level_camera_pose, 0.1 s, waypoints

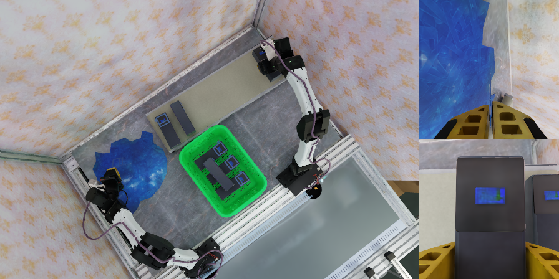R 262 1276 513, -22 90 38, 86 0 51, 55. L -427 1335 35, -14 57 81, -17 -82 55, 1. Camera 1424, 0 99 13, 100 0 0
R565819378478590538586500551055 L393834259486557581483418555001

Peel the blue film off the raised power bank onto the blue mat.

R565823380474589538584501554013 L389838257483556581487417554000
